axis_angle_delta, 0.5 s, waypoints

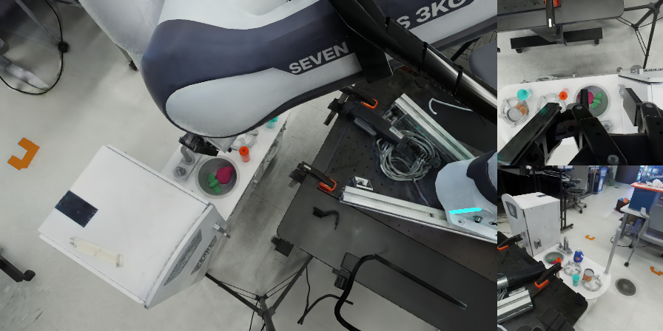R 482 245 580, -28 -5 -96, 4 100 -6, 40. Camera 355 393 1060, 15 -24 -96, -84 -53 0

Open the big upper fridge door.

position: 3.0 8.1 -4.5; rotation: 0.62 0.42 -0.66 13.3; gripper: 4.0
